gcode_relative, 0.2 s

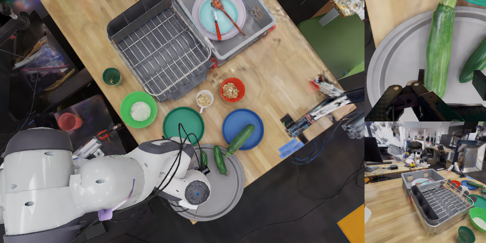R 406 -182 87, -1 2 -100, 100 6 -1, 68. Camera 438 -36 1140, 3 6 -100, 90 -43 0

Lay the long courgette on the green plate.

G91 G1 X-0.4 Y-0.4 Z-1.9 A-0.2 B0.3 C-0.1 S67.0
